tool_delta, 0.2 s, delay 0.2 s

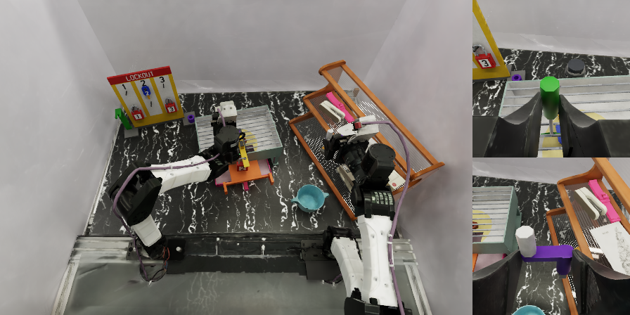R 292 660 459, -17 16 97, 98 1 17, 57. L -68 721 597, -19 2 98, 98 4 19, 18. Camera 962, -2 86 52, 100 2 0

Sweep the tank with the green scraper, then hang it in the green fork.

R500500500500500500459 L510499501500502496482
